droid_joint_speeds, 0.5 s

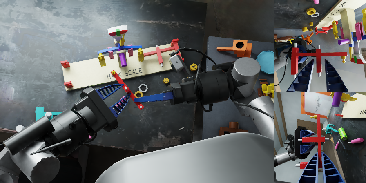R joints -17 -26 10 -65 -117 83 -123, 315 -44 125, 8 99 -6, 20 -7 -98, 8. L joints -8 45 -36 -120 65 23 -45, 343 -7 154, 47 -81 -36, 88 44 16, 26. Camera 126 7 869, 28 -7 -96, -23 -97 0

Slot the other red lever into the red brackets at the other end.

[0.00, 0.00, 0.00, 0.00, 0.00, 0.00, 0.00, 1.00, -0.03, -0.05, -0.01, 0.04, -0.03, 0.02, -0.01, 0.75]
